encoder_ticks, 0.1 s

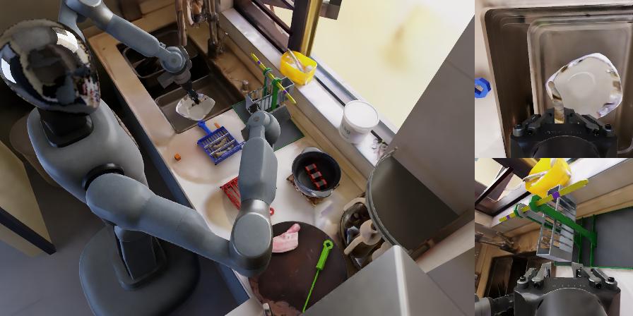R joints 33 36 -66 104 154 -22 28, 554 -26 451, 41 65 -64, 10 -73 -68, 34. L joints 129 31 -69 -104 44 -28 36, 472 319 225, 26 0 -97, 4 100 1, 16. Camera 57 -670 1413, 29 45 -84, 84 -54 0
2424,2459,1298,3237,3802,1794,2372,34,3516,2406,1262,868,2553,1726,2456,16

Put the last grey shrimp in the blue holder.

2424,2459,1298,3237,3802,1794,2372,34,3463,2422,1234,780,2469,1734,2535,13
